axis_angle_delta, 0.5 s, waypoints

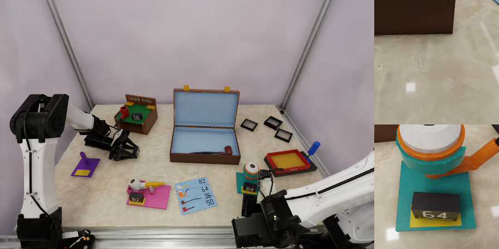R 125 -205 70, 79 -11 -61, -14 -99 0, 59. L 358 246 29, -6 -92 -38, -100 6 0, 43. Camera -172 28 638, 76 -1 -65, -1 -100 1

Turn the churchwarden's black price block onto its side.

right position: 0.0 0.0 0.0; rotation: 0.55 0.40 -0.74 0.1; gripper: 6.0
left position: 0.0 0.1 -1.1; rotation: 0.96 0.28 0.00 0.4; gripper: 0.0
